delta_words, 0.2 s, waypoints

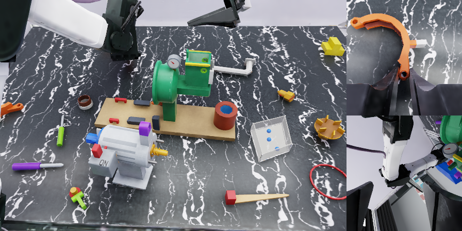R 23 205 463, -90 43 2, 33 72 -62, 83. L -148 447 655, -13 52 84, 99 2 14, 18. Camera 483, -1 74 67, 100 2 0

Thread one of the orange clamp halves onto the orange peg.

R right 0 tipaway 0 close 1 L right 1 up 12 away 3 tipaway 2 ccw 1 close 18
